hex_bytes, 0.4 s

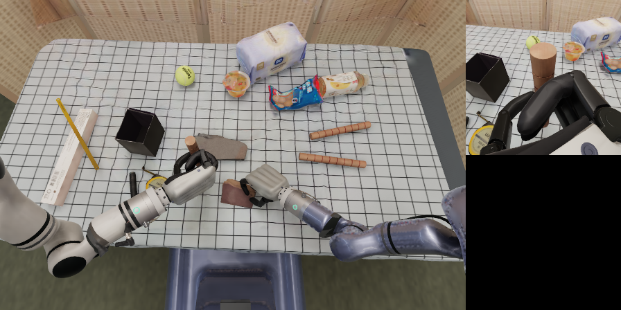R 44 732 151, -51 80 -32, -55 -2 83, 10, tips -5 96 111, -20 107 139, -22 77 84, -37 81 73, -51 82 59. L -92 552 218, -7 54 84, 100 -1 9, 22, tips -4 93 120, 16 115 145, 16 79 82, 31 83 70, 47 86 60. Camera 739, -1 93 36, 100 1 0

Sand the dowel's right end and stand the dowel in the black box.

800800800800800800E4C8008008008008008008008008008008008008008008009936608AE94F80C73CFFF800800800800800800800800800800800800800800800
